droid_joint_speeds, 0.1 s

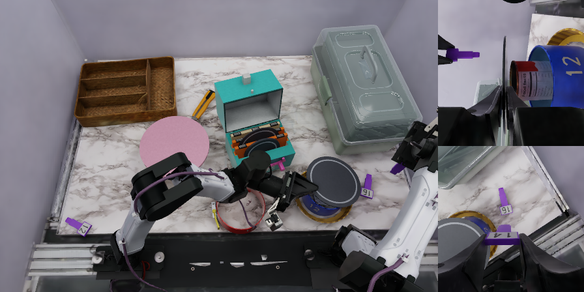R joints -36 57 74 -67 -1 -2, 183 -428 261, 53 -36 -77, -55 -84 1, 37. L joints -63 119 60 50 50 91, 151 -215 135, -39 -92 -11, -6 14 -99, 3. Camera -156 38 956, 48 0 -88, -1 -100 -1

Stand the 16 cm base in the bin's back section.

[0.00, 0.00, 0.00, 0.00, 0.00, 0.00, 1.00, 0.00, 0.00, 0.01, -0.01, 0.00, 0.00, 1.00]
